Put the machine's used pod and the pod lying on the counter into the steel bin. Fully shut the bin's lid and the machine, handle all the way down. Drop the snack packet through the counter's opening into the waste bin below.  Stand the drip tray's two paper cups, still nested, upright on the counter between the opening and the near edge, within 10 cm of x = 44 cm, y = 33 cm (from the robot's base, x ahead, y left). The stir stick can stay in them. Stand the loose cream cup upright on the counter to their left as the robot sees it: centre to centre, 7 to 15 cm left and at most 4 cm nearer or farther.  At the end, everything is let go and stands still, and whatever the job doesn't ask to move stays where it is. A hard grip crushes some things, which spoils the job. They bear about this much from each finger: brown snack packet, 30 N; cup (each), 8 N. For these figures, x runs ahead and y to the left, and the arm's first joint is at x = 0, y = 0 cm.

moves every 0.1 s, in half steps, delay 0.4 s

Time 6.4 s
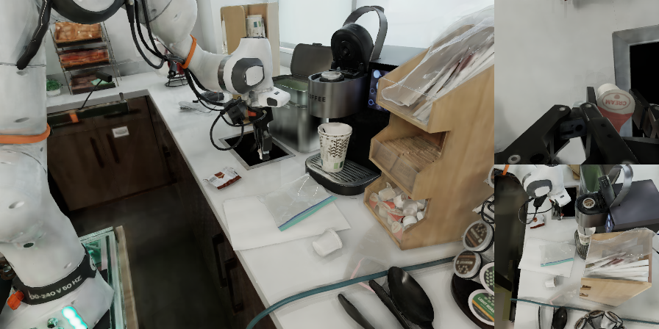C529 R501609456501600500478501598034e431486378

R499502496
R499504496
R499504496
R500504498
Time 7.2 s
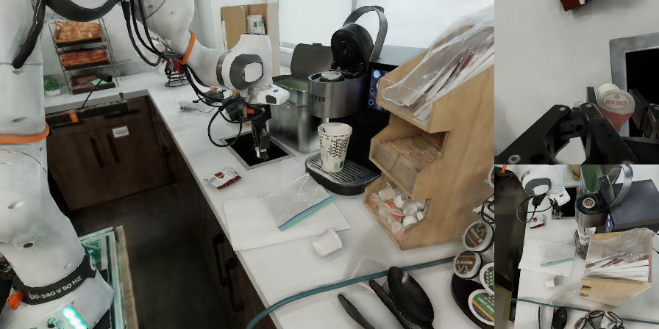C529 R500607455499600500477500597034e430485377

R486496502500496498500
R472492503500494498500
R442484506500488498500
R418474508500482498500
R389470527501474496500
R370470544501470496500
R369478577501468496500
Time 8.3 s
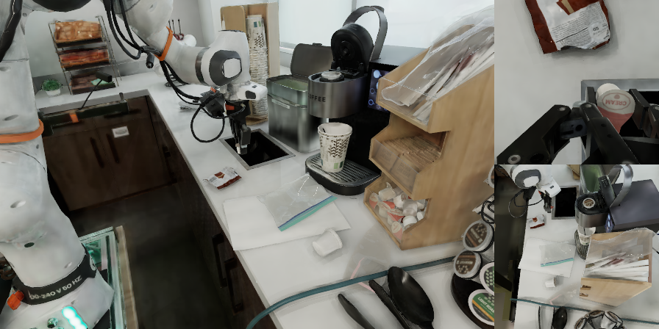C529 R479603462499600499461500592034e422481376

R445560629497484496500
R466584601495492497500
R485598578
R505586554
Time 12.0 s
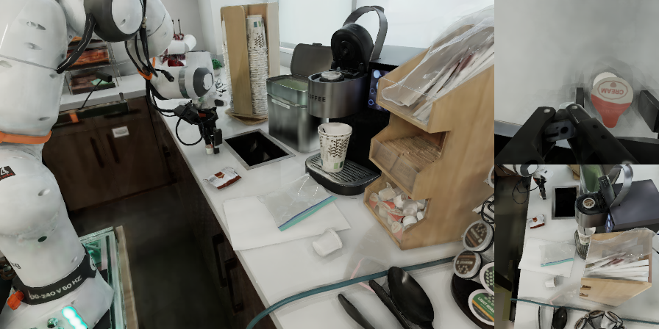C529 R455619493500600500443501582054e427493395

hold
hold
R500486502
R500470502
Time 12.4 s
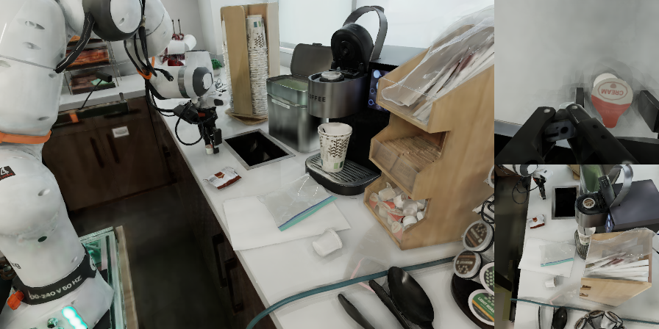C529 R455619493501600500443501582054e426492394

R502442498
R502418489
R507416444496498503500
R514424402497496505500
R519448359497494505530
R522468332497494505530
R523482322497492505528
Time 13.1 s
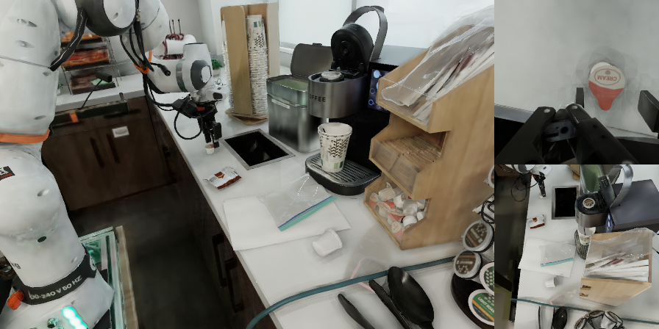C529 R456610493502600502443500582054e424489390

R521490324500492502519
R519492337502492502510
R519494347504492499500
R517492371504494499500
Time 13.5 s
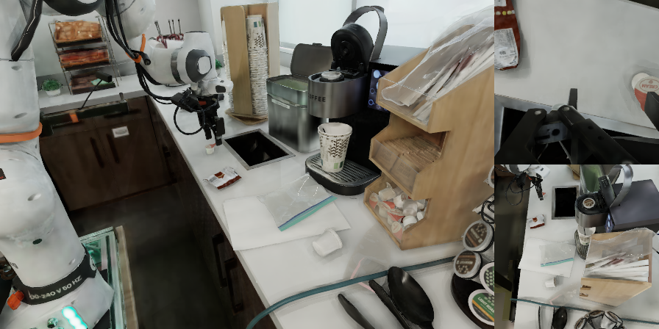C529 R461604473500600499442501581074e418481379

R514490392504494499500
R510490425504496501500
R505490448504496501500
R504490475504496501500
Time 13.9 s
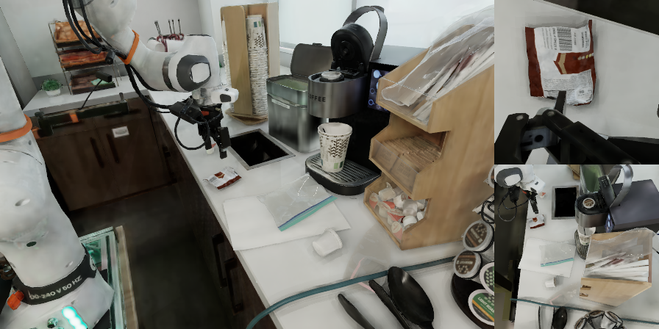C529 R465605449500600498440502580084e409475368

R503492493506496501500
R503492504506496501500
R503492508
R504492510
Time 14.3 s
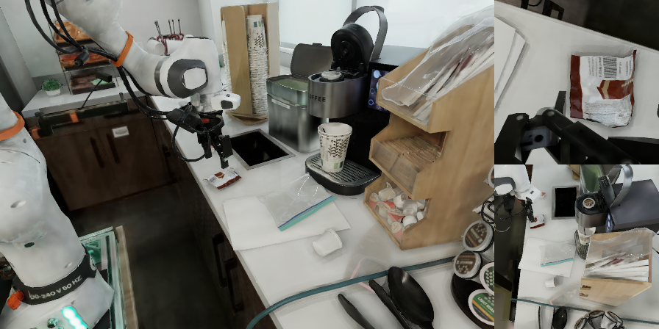C529 R466605437500600498439502579084e404473363

R506492509
R505494507
R505494505
R503496506
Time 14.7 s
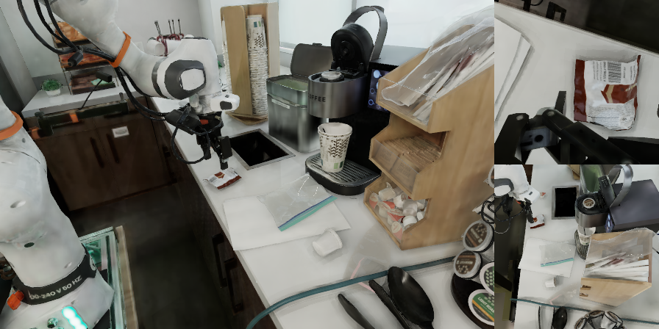C529 R466604437501600499438502578084e403473362

R501498506
R501500506
R499500504
R499500504
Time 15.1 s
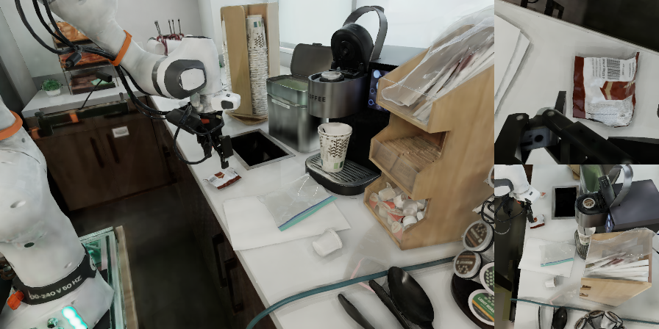C529 R467604437500600500437500578084e402473362

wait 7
R500516500
R500530500498502502500
R500554500
R502574502500504500500
R505582503
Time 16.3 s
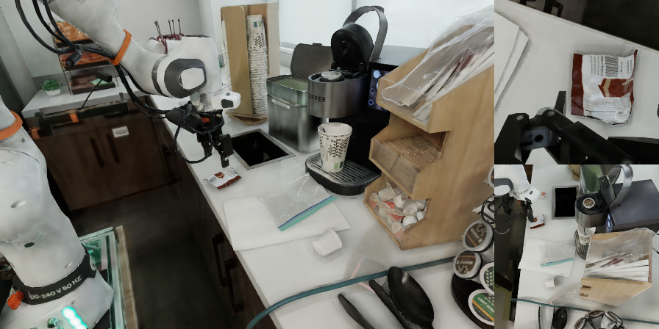C529 R467603438500600501437500578084e403473363

R506584499
R508566497497504496500
R507548495497504494500
R509530494499502494500
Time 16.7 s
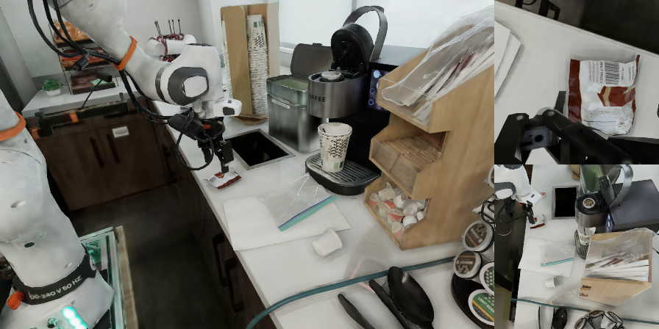C529 R466611439498600501438498578084e408474365

R510518496499502492500
R510508496499502492500
R510504496499502494500
R508502497501502494500
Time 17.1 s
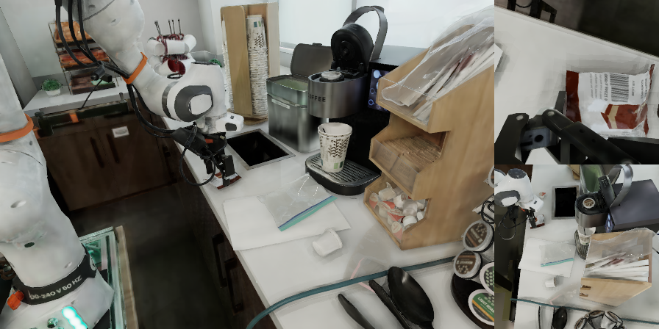C529 R465620439497600500438498579084e414476369

R508502497501502494500
R508502497501502494500
R505504495
R503504493
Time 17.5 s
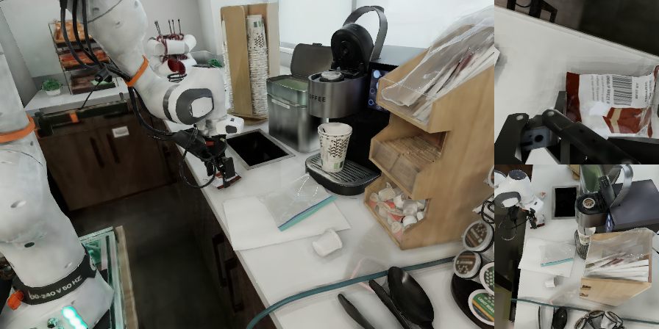C529 R466621439497600500438498579084e415477370

R501502494
R501502496
hold
hold
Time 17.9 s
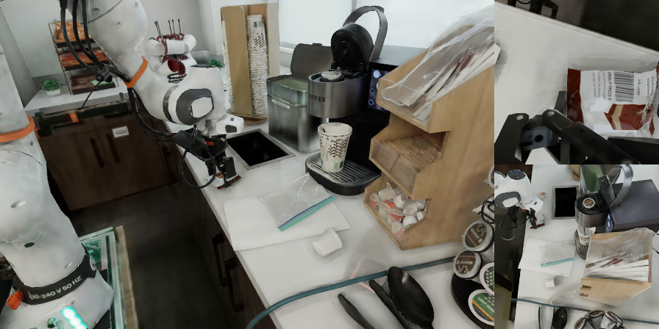C529 R467621439499600500439499579084e415477370

hold
R500498500500500500476
R500496500500498500476
R500496500500498500478
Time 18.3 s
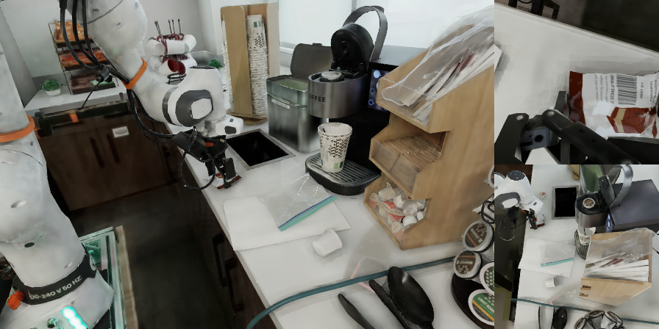C529 R467621438500600500439500579084e415477370

R498496500498498500483
R498484500498498500483
R498470500498500500483
R506444513
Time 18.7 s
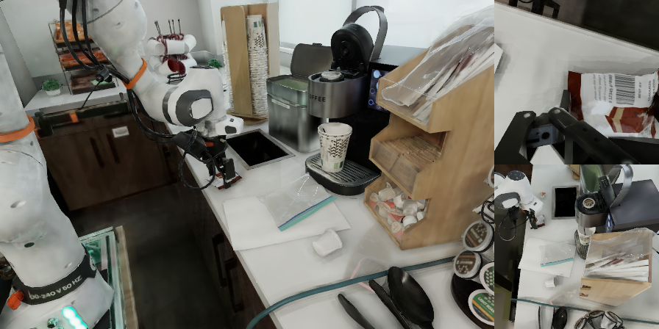C529 R467621438500600500439500579077e415477370

R515422526
R537426565
R553440600
R569466630501504504490
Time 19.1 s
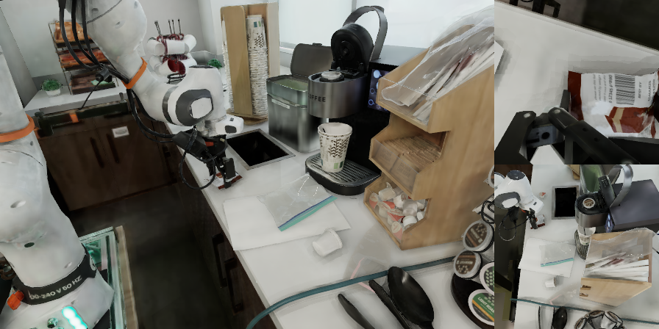C529 R467620438501600500439500579077e414477369

R580492651500510502490
R585520656502520500490
R585536656502528498490
R576542635501530496490
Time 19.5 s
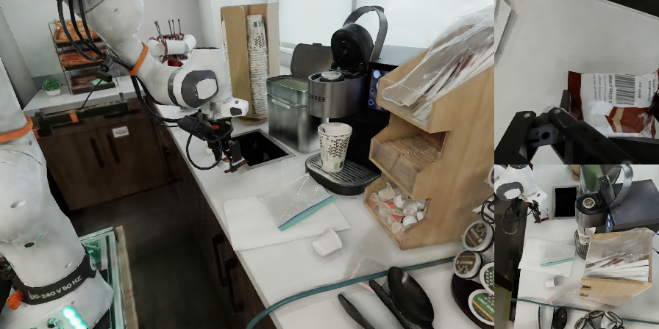C529 R475609448504600502439501579077e415478371

R568540616501530496490
R551532589501526496490
R538522569499520496490
R522512545500512498490
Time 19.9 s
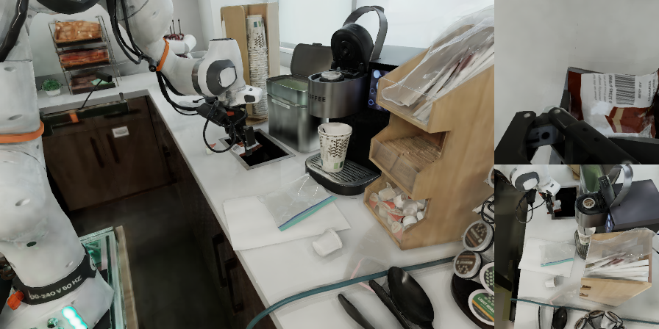C529 R488610469508600505449500586077e426484380

R511506529498506498490
R505502517
R502500510
R499502508
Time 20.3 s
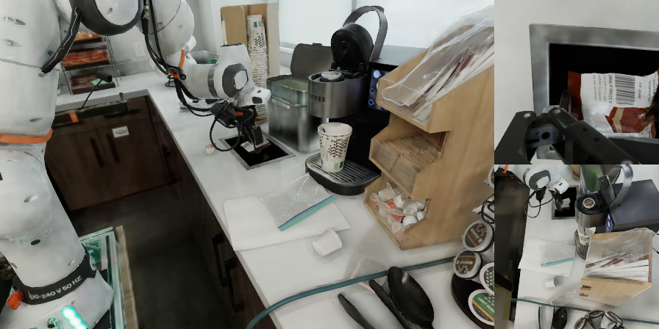C529 R494614479511599506458499591077e432491387

R497502507
R495504507
R497502505
hold
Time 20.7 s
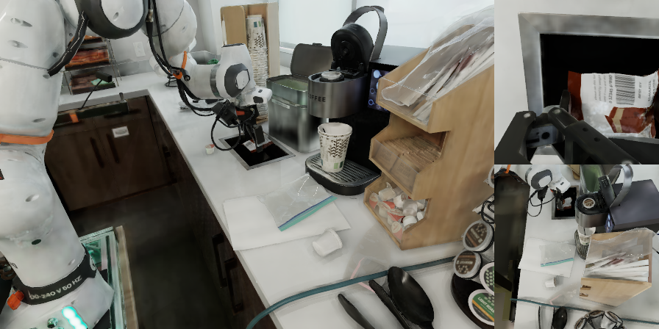C529 R495614481512599507459499591077e433492389

hold
hold
hold
hold
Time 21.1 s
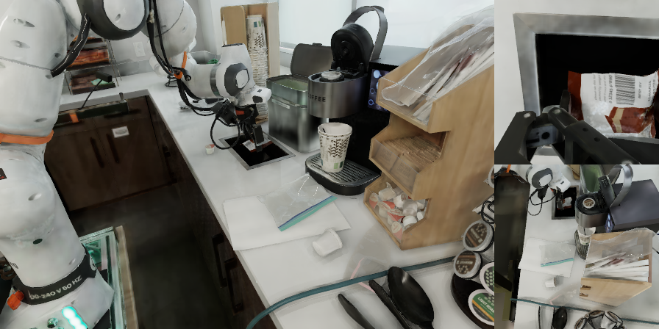C529 R495614482511599505459500591077e433493390

hold
hold
R498500498500500502514
R498498498500500502507
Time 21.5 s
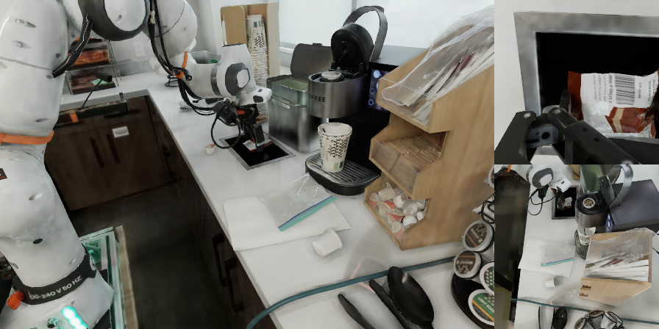C529 R495614482511599505460500592077e433493390

R498498498500500502507
hold
R498482490
R501468482
R505444457
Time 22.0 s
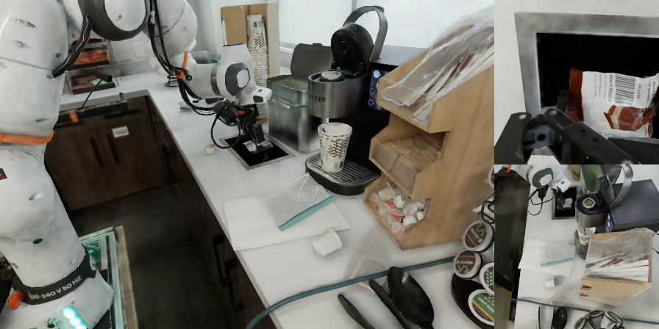C529 R495614482511599504460501592084e433493390

R505422434
R508418393
R511420358
R512434332500486502482
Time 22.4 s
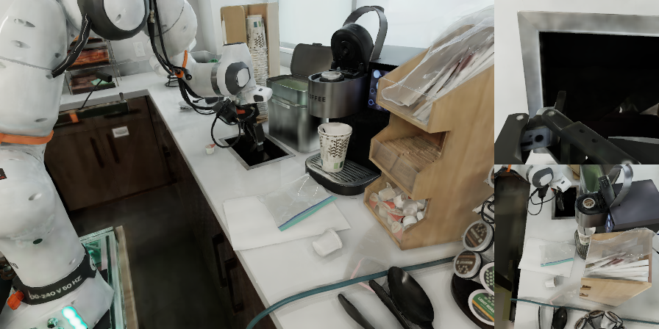C529 R496612480512599504461501592084e432492388

R514446317500478502482
R510464332498462502485
R508478353498450502494
R506488377498440502500
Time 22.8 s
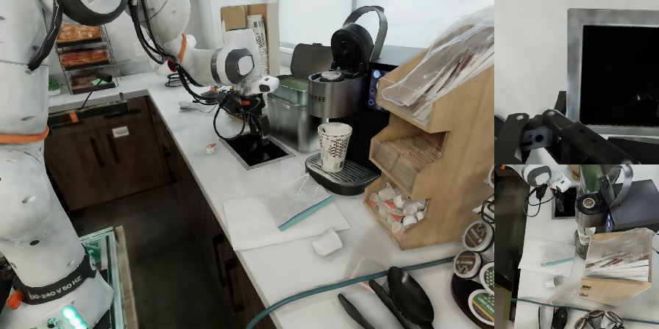C529 R502601465511599504460501592081e428485380

R508494391500436502500
R511496399500436502500
R514494400500436500500
R516494402500436500500
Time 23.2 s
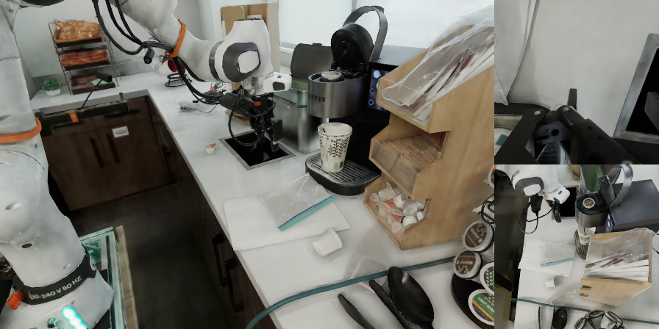C529 R507597443509600503442502582066e422479370

R516492402498434500500
R516492402498434500500
R516490402498434502500
R516490402498436502500
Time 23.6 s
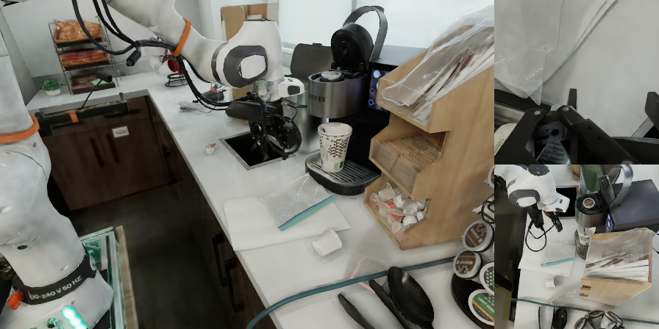C529 R511597428506600504420502559066e420478365

R516490402500436502500
R516492404500436502500
R516492404500436502500
R517492406500436502500
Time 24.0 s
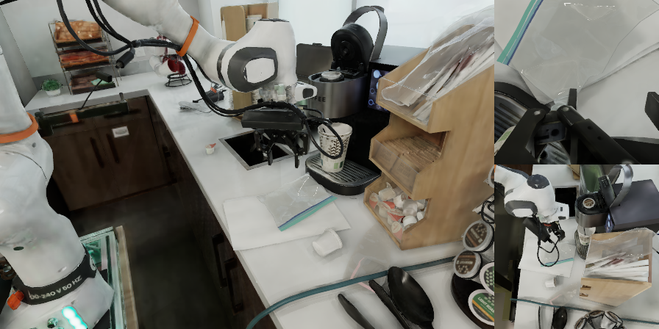C529 R515597414503600503405502530066e420477362

R517492408500434500500
R520492403500434500500
R523494399498434500500
R529502382498444500500
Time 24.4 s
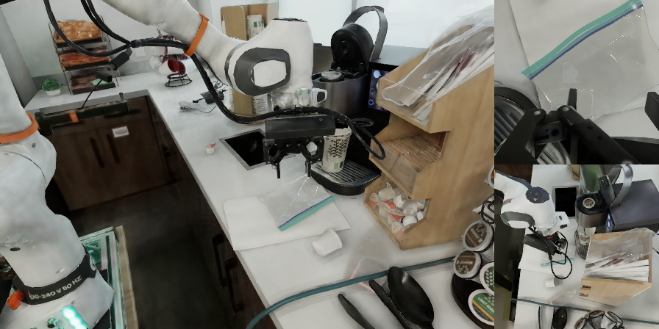C529 R519597399501600501400501499066e420477359

R536510366498452500500
R535518372500466500500
R535526383500478500500
R531526418500486498500
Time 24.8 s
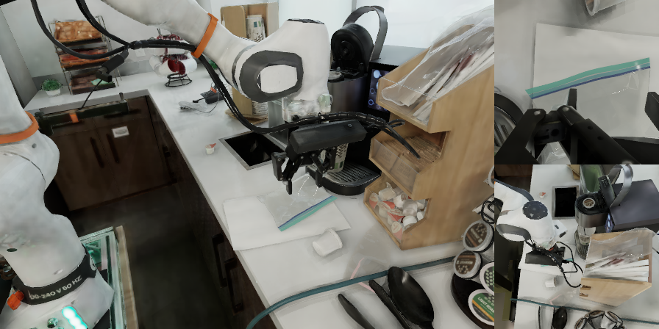C529 R523597384499600501405500468066e421477357

R529522444500490498500
R524516474501492496500
R522508488501494496500
R519504495501496494500
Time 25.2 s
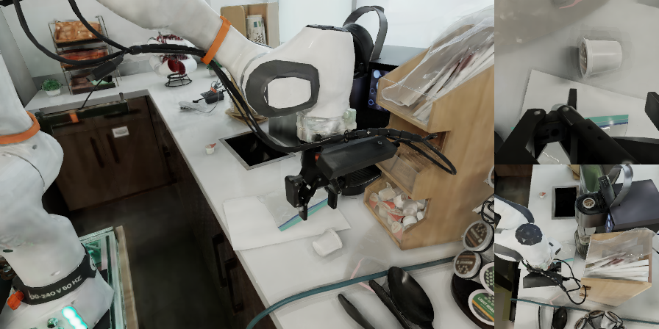C529 R527599365498600500410498457066e423477354

R517502495501496494500
R515502495501496494500
R515504495501496494500
R513504496501496496500
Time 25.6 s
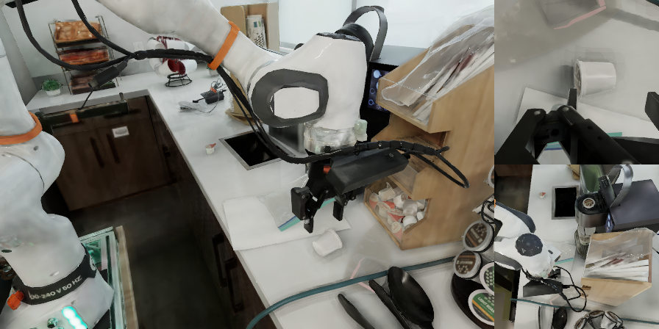C529 R528601362497600499410497456066e425478353

R510504496
R506504497
hold
hold
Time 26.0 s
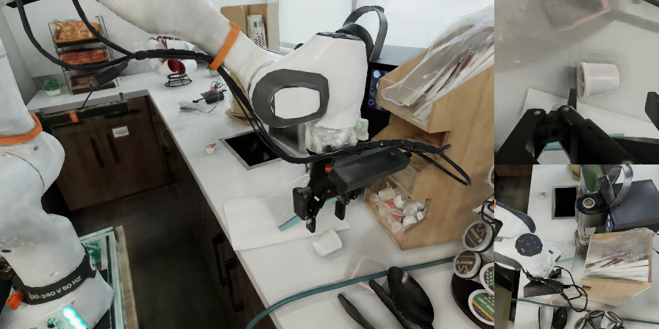C529 R529601362499600500411499455066e425478353

R501498504
R499498504
R499498504
R499500504
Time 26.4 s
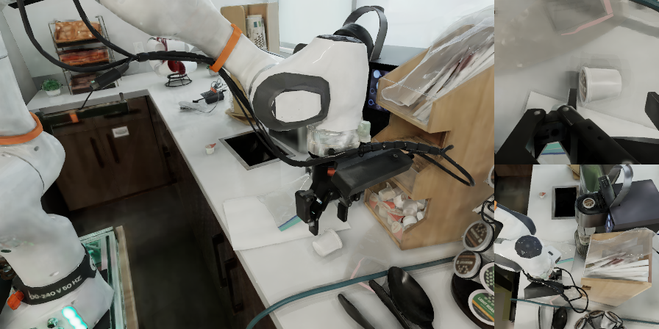C529 R530602361499600500411499454066e426478353

R499500504
R497500505
R498500502
R498500502
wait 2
R498512502500498500500
R499524506500494500500
R499544508500490500500
R501562508500488498500
R499570504500490498500
R498572500
R496556499
R498538498
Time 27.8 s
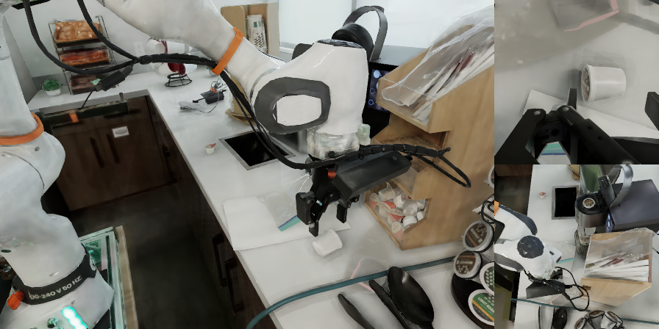C529 R530605363499600500413499451066e428479354

R498522498
R498512498
R498504498
R498502498
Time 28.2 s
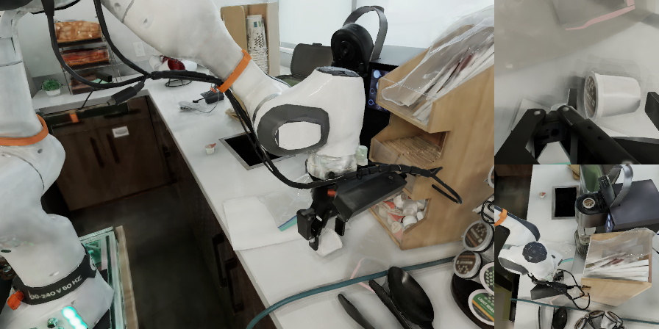C529 R530615363499600500414499449066e433482354

R496502499500500498462
R496504499500500498462
R496504499500500498464
R496502499500500498474
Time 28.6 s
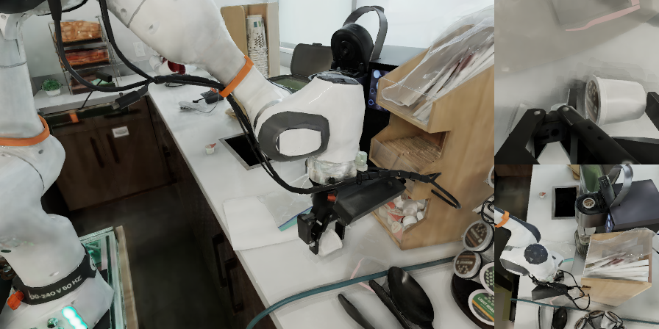C529 R530616363499600500414499449066e434482354

R496502499500500500483
R491504497500500500489
R491490497500500500489
R491478497500500502489
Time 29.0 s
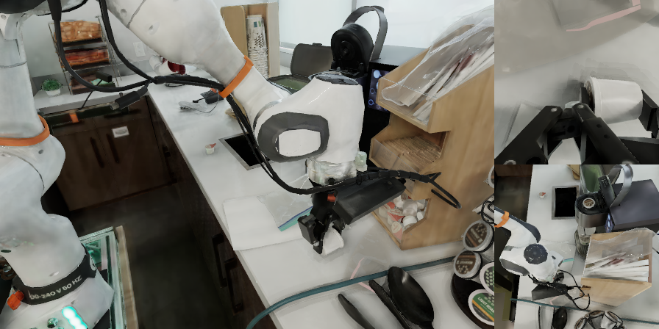C529 R531616363500600500414500449039e434482354

R491454497
R494432499
R494420499
R494418499
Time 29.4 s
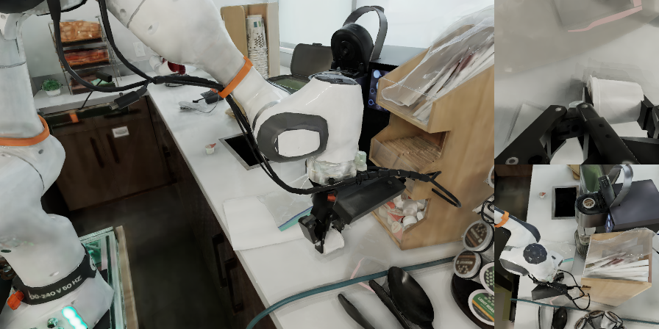C529 R531616363500600500414500449039e433482354

R496438499
R496458499
R498474498
R498484498
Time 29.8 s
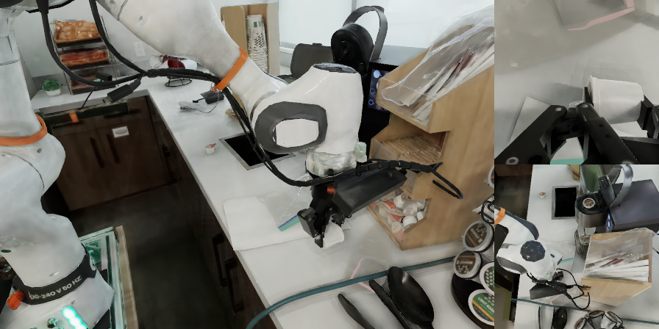C529 R530609363501600500414501449039e430480354

R498484498
R498484498
R500484498
R502486500
